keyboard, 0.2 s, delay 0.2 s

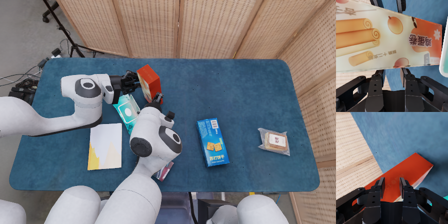R -44 732 365, 10 59 80, -46 74 -50, 27. L -122 745 455, 83 44 34, -33 88 -33, 28. Camera 862, 1 93 38, 100 -1 0

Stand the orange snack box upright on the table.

R> a2 r3 s9 k4 j2 L> a25 r1 s15 k5 e1 j3
